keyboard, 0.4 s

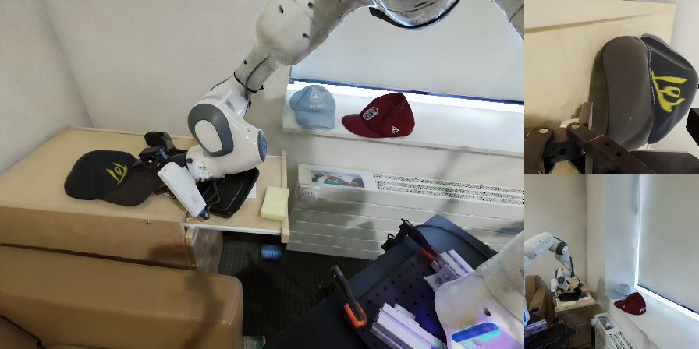R -280 458 510, -88 46 14, -45 -89 8, 86. Camera 506, 4 64 77, 100 -7 0

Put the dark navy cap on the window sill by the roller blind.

-
